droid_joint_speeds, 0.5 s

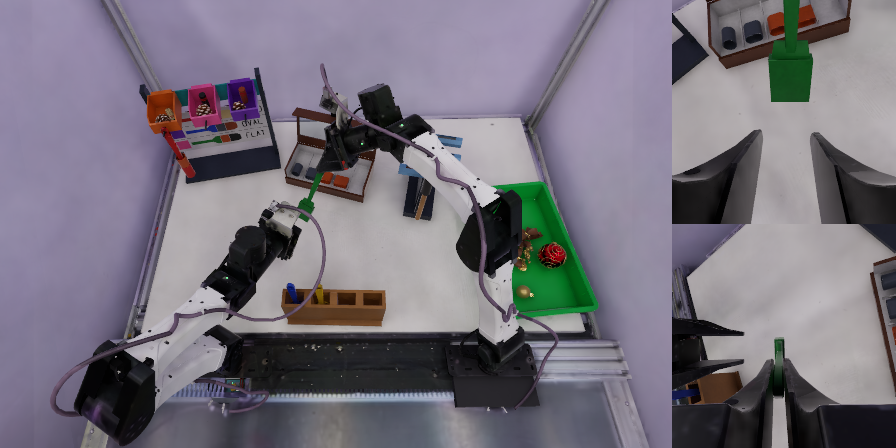R joints 32 121 119 -37 -42 1, 396 82 254, 12 88 -46, 82 -35 -46, 7. L joints -30 53 21 14 -4 10, 289 163 154, 86 -40 -32, -47 -86 -19, 41. Camera -157 29 973, 48 2 -88, 0 -100 -3

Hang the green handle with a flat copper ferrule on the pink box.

[0.00, 0.00, 0.00, 0.00, 0.00, 0.00, 1.00, 0.02, 0.20, 0.03, 0.15, 0.03, 0.01, 0.53]
